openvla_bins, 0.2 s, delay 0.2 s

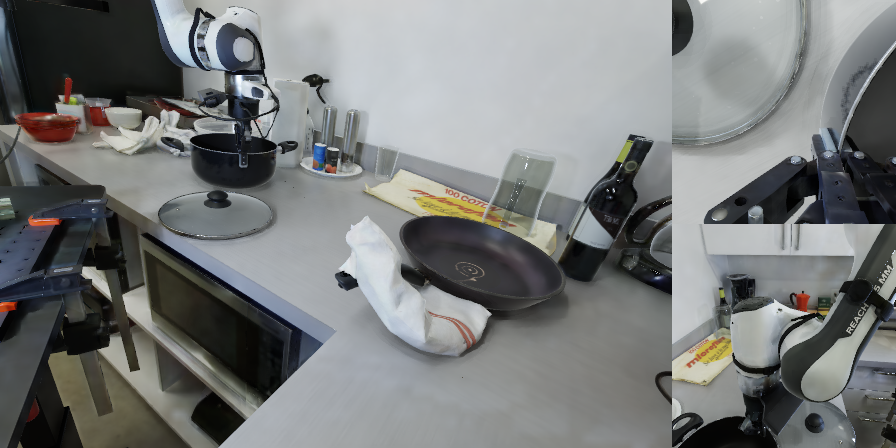R -247 -164 881, -13 89 43, -42 -44 79, 4. Camera 352, 13 -89 -43

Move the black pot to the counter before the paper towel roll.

127 128 127 128 128 128 126
